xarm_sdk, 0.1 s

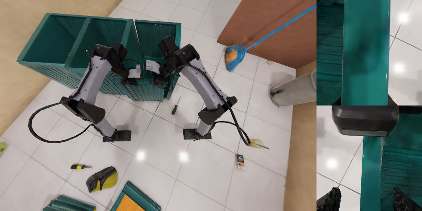R 321 15 418, 4 62 -78, 100 -5 1, 54. L 331 126 359, -8 -42 -90, -100 7 6, 17. Camera 27 -14 892, 27 0 -96, -2 -100 -1
right.set_servo_cartesian([321.2, 15.0, 417.9, 179.0, -38.6, 87.8])
right.set_gripper_position(485)
left.set_servo_cartesian([330.6, 125.7, 359.5, 176.1, -24.9, -92.2])
left.set_gripper_position(157)

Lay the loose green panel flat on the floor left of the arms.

right.set_servo_cartesian([306.2, -26.9, 414.6, 182.0, -31.3, 81.6])
right.set_gripper_position(492)
left.set_servo_cartesian([305.4, 161.6, 376.9, 176.5, -25.4, -85.6])
left.set_gripper_position(0)
